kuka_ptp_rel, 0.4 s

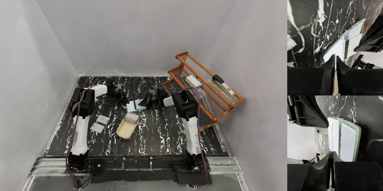R joints 18 134 74 26 -53 52, 420 -8 31, 22 91 -34, 8 -37 -93, 0. L joints -10 138 98 -30 47 -27, 448 91 22, 12 -77 -63, 9 -63 77, 0. Camera -110 -20 812, 62 -2 -79, -1 -100 1

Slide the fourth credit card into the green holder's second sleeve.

R: PTP_REL {A1 0.45, A2 0.82, A3 -0.23, A4 2.85, A5 0.08, A6 1.96}
R: GRIP(0.0)
L: PTP_REL {A1 0.00, A2 -0.04, A3 0.00, A4 -0.07, A5 -0.01, A6 0.00}
